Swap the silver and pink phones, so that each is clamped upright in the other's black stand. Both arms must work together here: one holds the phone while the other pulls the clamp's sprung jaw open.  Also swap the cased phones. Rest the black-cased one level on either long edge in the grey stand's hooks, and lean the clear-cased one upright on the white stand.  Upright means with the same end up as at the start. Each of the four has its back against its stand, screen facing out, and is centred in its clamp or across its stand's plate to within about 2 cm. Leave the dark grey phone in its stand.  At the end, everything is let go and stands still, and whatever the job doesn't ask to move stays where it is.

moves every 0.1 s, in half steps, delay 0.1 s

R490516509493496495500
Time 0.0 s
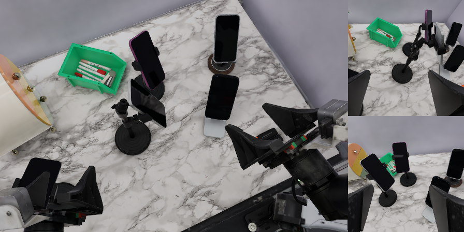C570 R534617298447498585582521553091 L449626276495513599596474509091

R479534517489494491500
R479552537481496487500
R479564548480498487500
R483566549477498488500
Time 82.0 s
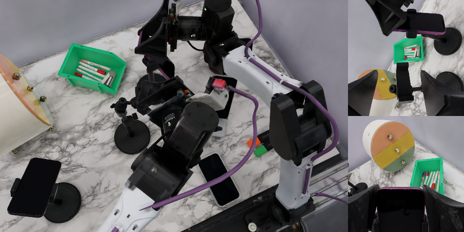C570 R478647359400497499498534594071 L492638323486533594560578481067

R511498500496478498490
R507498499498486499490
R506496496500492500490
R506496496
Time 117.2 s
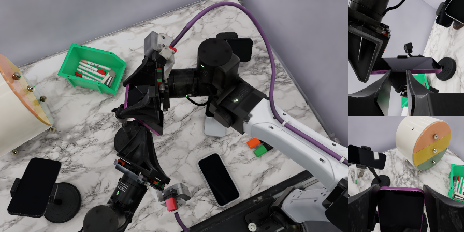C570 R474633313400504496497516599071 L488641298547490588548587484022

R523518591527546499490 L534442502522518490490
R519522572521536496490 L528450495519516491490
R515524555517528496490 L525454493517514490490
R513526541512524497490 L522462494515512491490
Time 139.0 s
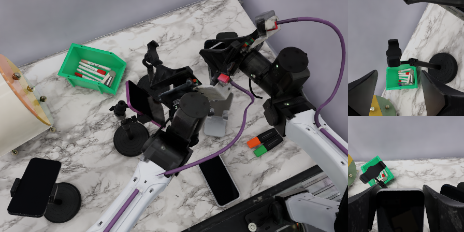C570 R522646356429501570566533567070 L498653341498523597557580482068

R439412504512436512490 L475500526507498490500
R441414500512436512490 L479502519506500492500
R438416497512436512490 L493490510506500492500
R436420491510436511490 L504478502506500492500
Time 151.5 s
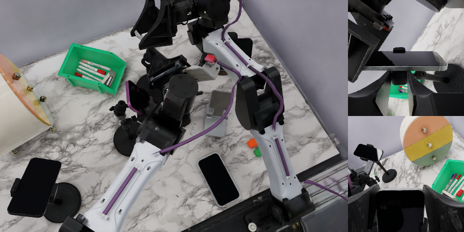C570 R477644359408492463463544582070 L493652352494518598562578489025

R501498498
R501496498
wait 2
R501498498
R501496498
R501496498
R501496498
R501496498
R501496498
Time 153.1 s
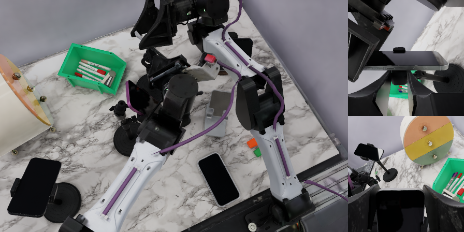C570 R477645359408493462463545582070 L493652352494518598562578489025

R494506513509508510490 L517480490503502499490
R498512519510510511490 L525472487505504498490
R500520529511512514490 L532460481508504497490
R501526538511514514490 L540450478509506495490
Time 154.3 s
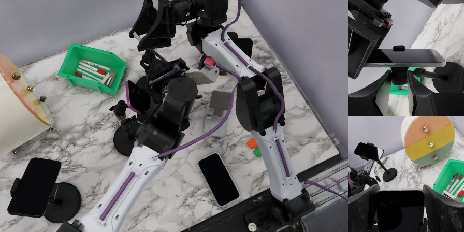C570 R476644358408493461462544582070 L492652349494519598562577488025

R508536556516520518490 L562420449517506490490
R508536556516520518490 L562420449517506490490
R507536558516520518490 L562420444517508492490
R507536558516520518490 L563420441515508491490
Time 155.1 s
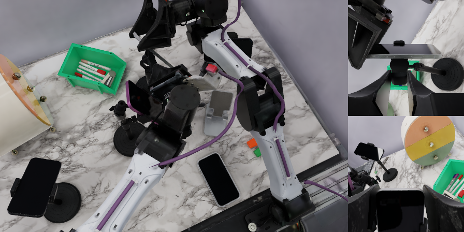C570 R476644357408493461462544582070 L493651344494520598562577488025

R507536558516520518490 L559424460517508492490
R507536558516520518490 L559424460517508492490
R507536558516520518490 L559424460517508492490
R507536558516520518490 L559424460517508492490
R507536558516520518490 L559424460517508492490
R503534567519526517490 L559424460517508490490
R498532574521534516490 L559424460517508490490
R497532577524538515490 L559424460517508492490
R497532582526544516490 L561424461517508492490
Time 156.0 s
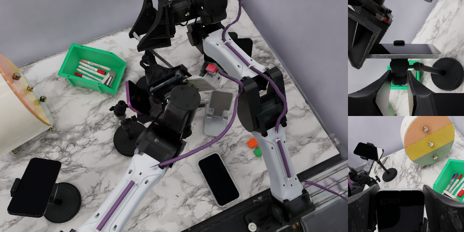C570 R476644357408494462463543582070 L493651344494520598562577488025

R494534587530548516490 L559424460517508490490
R493534591533552515490 L558424462517508490490
R492536597536556514490 L558424462517508490490
R492536602538560512490 L558424462517510490490
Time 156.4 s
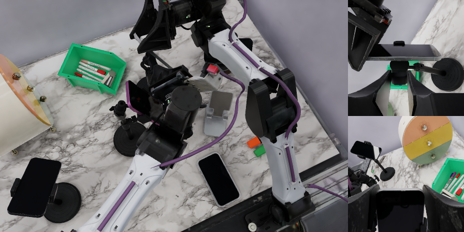C570 R476644356407496464466541585070 L494651344494520598562577488024

R493536606542562510490 L557424464517510490490
R492536608546566509490 L557424464517510490490
R493536610547566508490 L557422464517510490490
R495536611550568505490 L557422464517510490490
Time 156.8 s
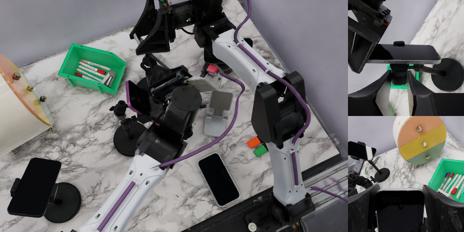C570 R476644356405497470471537588070 L494651344493520598562577488024

R496536612551568503490 L557424464517510490490
R498536613553568504490 L557422464517510490490
R499536611553564504490 L557424464517510492490
R502534610552562501490 L559422465517510492490
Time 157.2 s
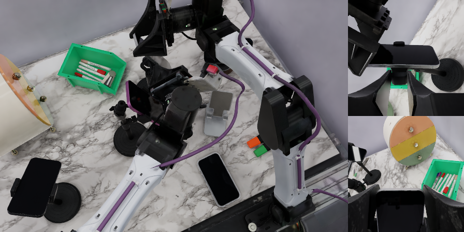C570 R475645355402500479480531593070 L493651344493520598562577488024

R504532609547556503490 L559424465517510492490
R505532607542552503490 L559422465517510492490
R505530607540548504490 L556428483517512492490
R507530608540546504490 L554436502514512493490
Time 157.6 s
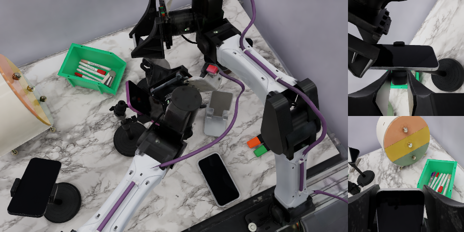C570 R474645355401501484485528595070 L493651344493520598562577488024

R505530603538544504490 L550440515513512495490
R505528598538542504490 L545446526513510495490
R506528596538540504490 L547448523518510495490
R506528596538540504490 L549446513518510495490
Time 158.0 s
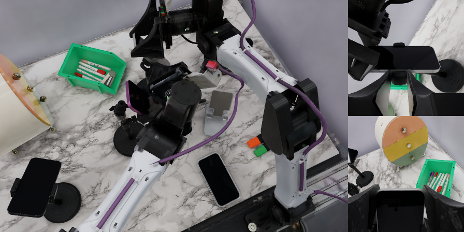C570 R474645356401502485486528595070 L493651346494522597562577486024

R504528591538538504490 L549446504518508495490
R504526591537538505490 L549444502519508495490
R504526591537538505490 L549444502519508495490
R504528591538538504490 L549444502519508495490
R504526591538538504490 L549444502519508495490
R504526591538538504490 L549444502519508495490
R504526591537538505490 L549444502519508495490
R504526591537538505490 L549444502519508495490
R504526591538538504490 L549444502519508495490
R504526591538538504490 L549444502519508495490
R504526591537538505490 L549444502519508495490
R504526591537538505490 L549444502519508495490
R504526591538538504490 L549444502519508495490
R504526591538538504490 L549444502519508495490
R504526591537538505490 L549444502519508495490
R504526591537538505490 L549444502519508495490
R504526591537538505490 L549444502519508495490
R504526591538538504490 L549444502519508495490
R504526591538538504490 L549444502519508495490
R505528583531532503490 L540454498513506495490
R506528575527530503490 L535460496511506496490
R507528569523526502490 L529466493506506496490
R507528564521524503490 L526470496506504496490
R505526559519522502490 L522474499505504498490
R505526553517520501490 L520478500505504498490
R505526548515518500490 L516482503
R505526544513516499490 L515486506503504499490
R505526544513516499490 L513486506
R505526544513516499490 L513486506
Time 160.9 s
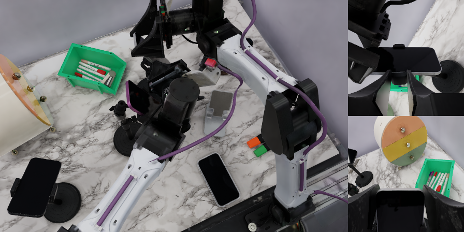C570 R474645356401502486487528595070 L493651347495523597562577485024

R505526544513516499490 L513486506
R505526544513516499490 L513486506
R505526544513516499490 L513486506
R505524544513516499490 L513486506
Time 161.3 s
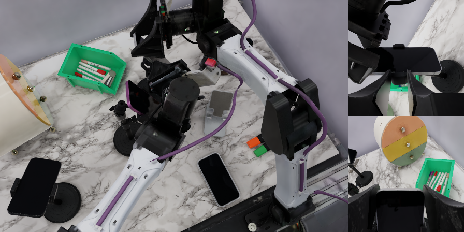C570 R474645356401502486487528595070 L493651347495524597562577484024

R505524544514514502490 L513488506
R506524542514514502490 L513488506505502498490
R504524541514514502490 L513488506507502499490
R504524541514514502490 L513488506507502499490
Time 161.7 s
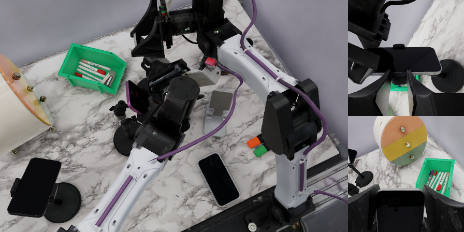C570 R475646356401502486488529595070 L493651347496525597562577483025

R504520535513512501490 L508500508504500500490
R503518528511510500490 L505508509502500501490
R503518523509508500490 L502516510500500500490
R505516519506506501490 L500520509500498500490
R504514515504504500490 L498526510497498501490
R503514512 L495532511
R503512508503502499490 L495538511495498502490
R505510504501500498490 L493542512495498502490
R505510504 L493542512495498502490
R505510504 L493542512495498502490
R505510504 L493542512495496502490
R503510503 L491542511495496502490
R503510503 L493542510495498502490
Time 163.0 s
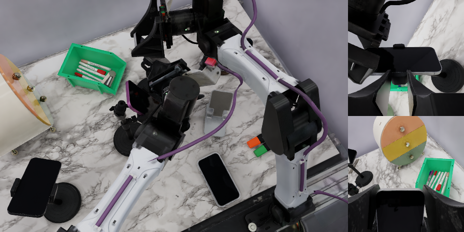C570 R475646356401503487488529595070 L493651347496524597562577483025

R503510503 L496540509495498502490
R501510503 L497540507492498503490
R501510503 L497540507492498503490
R498508499 L494538504492498503490
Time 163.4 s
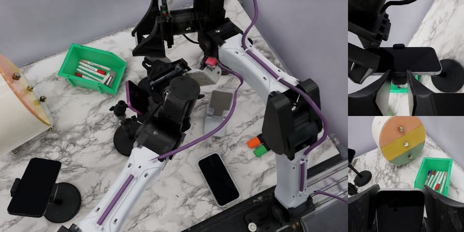C570 R476646357401503488489527596070 L494651348497523597563576484025

R495508496 L491536500492496503490
R494506493 L490538498491496505490
R494506493 L490536498491496505490
R494506493 L490536498491496505490
R495506496 L490536498491496505490
R497506497 L490536498491496505490
R498506499 L490536498491496505490
R498506499 L490536498491496505490
R498506499 L490536498491496505490
R498506499 L490536498491496505490
R498506499 L490536498491496505490
R498506499 L490536498491496505490
R498506499 L490536498491496505490
R498506499 L490536498491496505490
R498506499 L490536498491496505490
R498506499 L490536498491496505490
R498506499 L490536498491496505490
R496496498502498501490 L488508501500496500490
R497486497505498502490 L489478504506496496490
R497486497505498502490 L489480504506496496518
R497486497505498502490 L489480504506496496518
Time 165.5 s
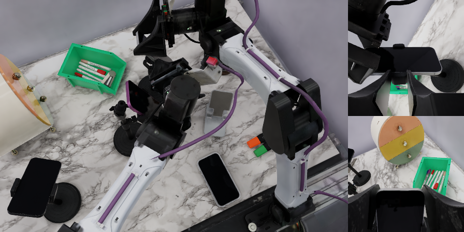C570 R476646358401503488489527596070 L494651348497523597563576484025

R497488497505498502490 L489480504506496496517
R497486497505498502490 L489480504506496496500
R497486497 L491480505506498496500
R497486497 L491480505506498496500
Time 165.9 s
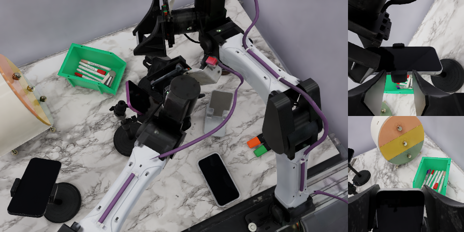C570 R476646358401503488489527596070 L494652348496523597563576484041

R497486497 L492480503505498498500
R499488497 L492480503505498498500
R500488496 L492480503505498498500
R500488496 L495476482508496497500
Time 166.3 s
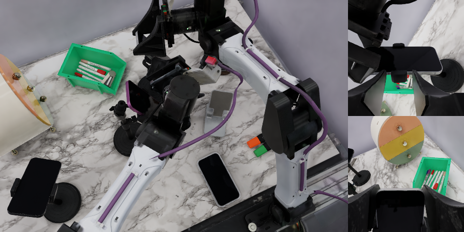C570 R476646358401503488489527596070 L494652348496523597563576485041

R500488496 L496468463508496497500
R500488496 L501464437505494498500
R500488496 L506460411501496498500
R501488498 L518440394501498494500
R503488499 L536428385503500488500
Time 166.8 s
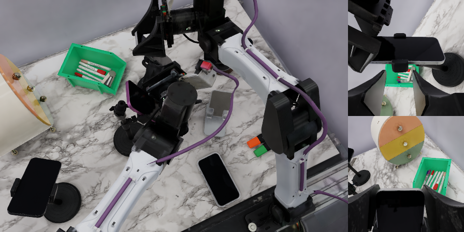C570 R475646358401503487488526596070 L490652344491523597564576488041

R503490499 L541432387501502487500
R500480500505506504490 L535446386499500482500
R499472502508512506490 L522462390495500481500
R497464503509516509490 L516468389495498476500
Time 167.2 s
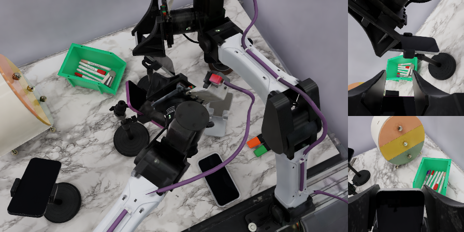C570 R475646357401503487488526596070 L495640331493519598570571492041

R498464504509516509490 L512480413495500482500
R503466508508522506490 L506474411496500479500
R505466513508526506490 L499474408496500474500
R507466514508530506490 L495478402496500474500
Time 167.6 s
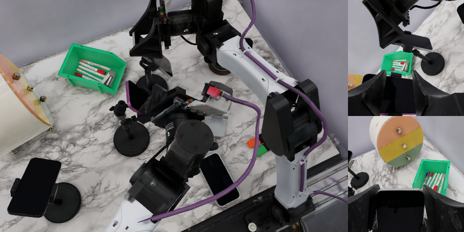C570 R474646357400502490491526596070 L496634321493518598579561494041

R506464516508532508490 L485470395499500467500
R507464518509534509490 L475470393501500463500
R507464518509532509490 L474484410498500469500
R509464519509532509490 L463492416497498466500
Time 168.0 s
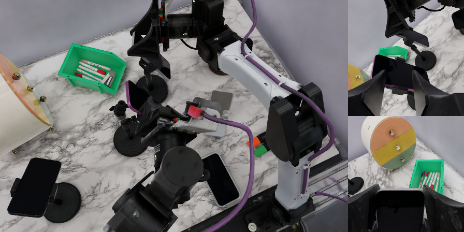C570 R473646357400503500501526597070 L491627309495516599589546498041

R510462522509534509490 L458502422496500463500
R511464520509532509490 L462520433492502473500
R513462521509534509490 L454520431493502471500
R514462524509536509490 L448518434495502467500
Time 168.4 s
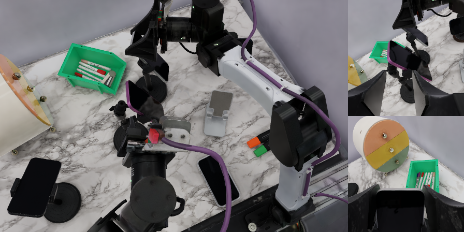C570 R473646358400503509510526596070 L484623300494513599596529502041

R514462522509534509490 L456528441492504473500
R516462522509534509490 L451526441492504473500
R517460525511536509490 L450528441491504470500
R518460523511534509490 L458538447489506475500
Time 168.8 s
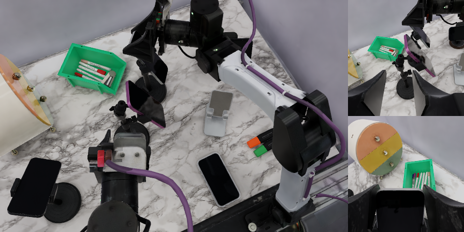C570 R472646359402504520521526594070 L472621292493511599599509506041

R517460525510536511490 L453540444490506474500
R519460526510538511490 L453538444489506471500
R521458527510542511490 L449546442489506471500
R523458528510544511490 L450544445489504471500
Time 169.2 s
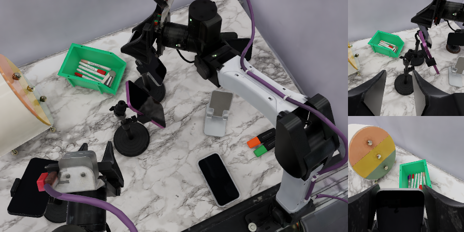C570 R472646359405504531531525592070 L460621285490511599599492510041

R523458528510546511490 L462544448490506474500
R525458528510546511490 L470546454488508477500
R525458528510546511490 L479550462487508481500
R527458527512546512490 L485550465487508485500
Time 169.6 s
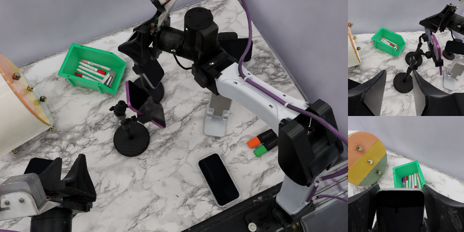C570 R471646360410505542542525587070 L451619280488509599597479513041

R525458522512540512490 L492548473487508490500
R525458518512532512490 L497548477487508494500
R526466520509524510490 L507544484488510497500
R525472522508520508490 L514542489487510501500
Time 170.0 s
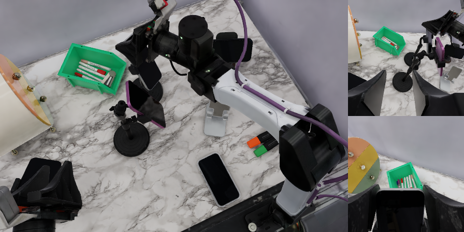C570 R471646360415505553552524582070 L445619277487508599594470515041

R527478523508518508490 L520540494488512503500
R525484522507516505490 L520538494488510503500
R525490522505516504490 L519536495489510504500
R524496524504514502490 L519532495489510504500
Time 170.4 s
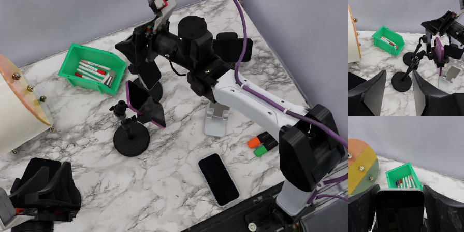C570 R471646360416505554553525581070 L446619276487508599594470515041

R524496524504514502490 L519532497489510504500
R525494522504514502490 L519532495489510504500
R523494521504514502490 L519532495489510504500
R523494521504514502490 L518530495489510504500
R523496521504514502490 L518530495489510504500
R523496521504514502490 L518530495489510504500
R521494518504514502490 L516528494491508505500
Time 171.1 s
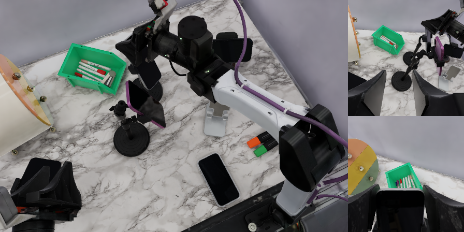C570 R471646361416505554554525581070 L446620277488509599594470514041

R520496515504512502490 L511526496492506503500
R517496512504508502490 L509522495494504504500
R512494507504504502490 L506514496
R508494508 L503504497
